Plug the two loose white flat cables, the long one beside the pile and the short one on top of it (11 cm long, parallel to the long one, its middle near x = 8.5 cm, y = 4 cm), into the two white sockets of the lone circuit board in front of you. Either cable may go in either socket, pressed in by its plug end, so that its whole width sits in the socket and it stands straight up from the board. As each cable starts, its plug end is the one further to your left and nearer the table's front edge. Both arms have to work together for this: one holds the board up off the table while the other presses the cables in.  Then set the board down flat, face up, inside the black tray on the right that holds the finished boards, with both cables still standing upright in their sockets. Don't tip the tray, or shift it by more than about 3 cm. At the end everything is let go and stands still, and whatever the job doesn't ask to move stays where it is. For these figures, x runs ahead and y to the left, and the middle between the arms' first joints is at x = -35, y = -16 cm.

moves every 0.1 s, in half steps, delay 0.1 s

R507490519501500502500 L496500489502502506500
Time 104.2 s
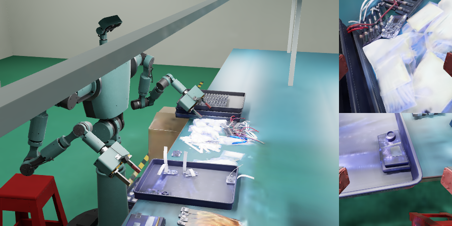C520 R464698598575560473464504407087e353699626 L552698785572563470439538431086e465702846

R514482538500500506500 L493496475504502511500
R525468561502500510491e622532455 L490492457509504518488
R532456580502498512491e679530453 L488490445513506523488
R536456585499496513490 L489486440513508523487
R540460590500498511492 L489486440511508524490
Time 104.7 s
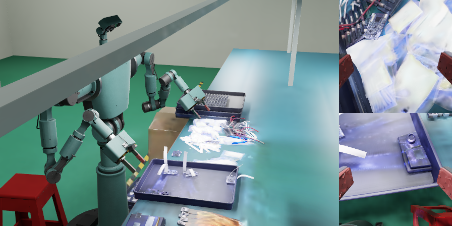C520 R469690612569567474465500406077e381704621 L549698776559577475431533436073e483701833

R541468594505500513493 L487490441511506524489
R542476595506500517495e651464563 L487492441511506524491
R543486597507500519495e612460565 L487496441513506525492
R544492595507500519500 L485500442513506525494
R546502594509500518495 L485504442511508524495
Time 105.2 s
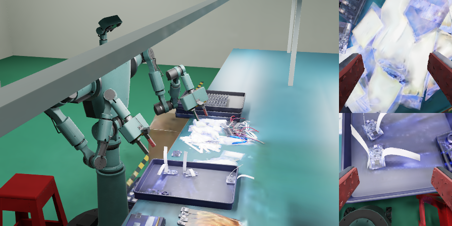C520 R480684637558578477465498406067e422698638 L544698761537592484420522444055e501694809

R547510593510500520500 L485508442511508524500
R549518586512500526500 L485512444511506524500
R550526577514498531500 L485514444511506524500
R553534568513500534500 L485514444511506524495
R555538563513500534500e534454551 L484514446511506524495
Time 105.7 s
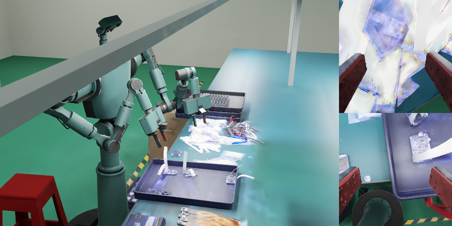C520 R493689660536592485465499406064e434688656 L540702747513599494413509451050e505687791

R543532548512500526500e527462537 L488510457509504518500
R530524536509500518500 L492508467507504512500
R515512518503500509500 L497502480502502506500
R502502506 L500498494
hold
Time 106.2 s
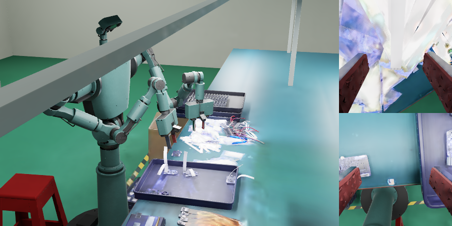C520 R502695669519598492465499406064e441680663 L538705739500600501412500453047e506682783

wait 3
Re498502501
R500502500502502499500e500502500
R501502502502504499500e499500498
R503500503502506499500e502500499
R503500501502508499500e502498499
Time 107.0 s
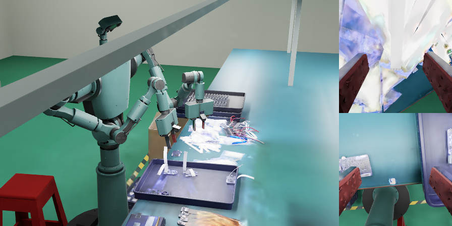C520 R502695669520598492463500407064e441680663 L538705739500600501412500453047e506682783

R501500504502510499500e501500497
R502500506504512499500e501500497
R503502503504516499500e501500497
R504502505504516499500e501500497
R504500505504518499500e501498497
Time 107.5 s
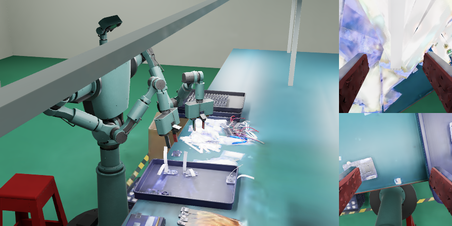C520 R503695670520598493453503412064e441679663 L538705739500600501412500453047e506682783

R504500505504520499500e503498497
R505500507506520498500e503500497
R505502507506522498500e503500497
R505502507506524498500e503498497
R505500509506526498500e503498497
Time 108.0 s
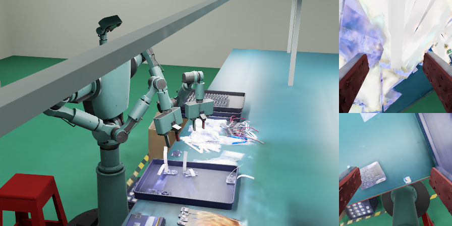C520 R504695672520598493437507423064e442679662 L538705739500600501412500453047e506682783

R505500509506526498500e503498497
R505502509508528497500e502498495
R505502509508530497500e504498494
R505502509508530497500e504498494
R505502509508530499500e505498496
